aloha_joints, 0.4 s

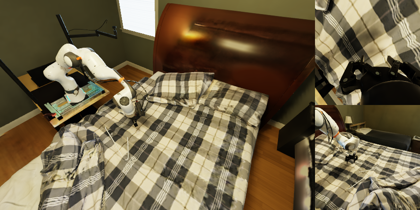R joints 23 50 -13 -92 33 134 107, 640 176 112, -9 22 -97, 87 -46 -19, 85. Camera 1244 -251 1053, -44 54 -72, 78 63 0
[0.400, 0.866, -0.226, -1.613, 0.581, 2.333, 1.870, 0.99]

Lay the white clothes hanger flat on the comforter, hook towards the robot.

[0.436, 0.903, -0.281, -1.612, 0.446, 2.413, 1.782, 1.00]
